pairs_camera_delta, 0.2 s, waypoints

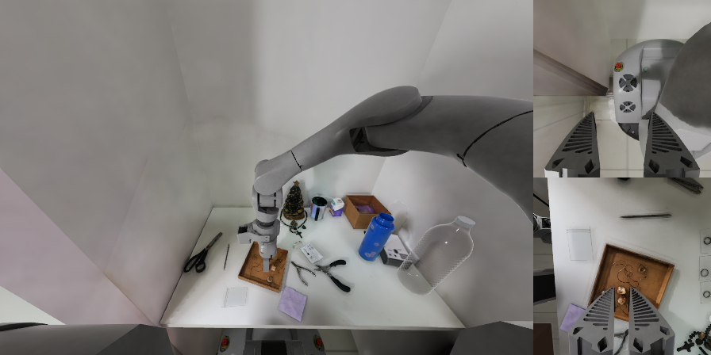R -2 342 604, 0 86 50, 1 -50 86, 31. L -198 770 513, 0 76 65, 100 0 0, 119. Base. Camera 631, 0 -87 -50

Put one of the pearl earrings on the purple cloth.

R: position x=+0 y=+3 z=+2 grip=+1 | L: position x=+0 y=+0 z=+0 | base forward=+0 left=+0 turn_left=+0.0
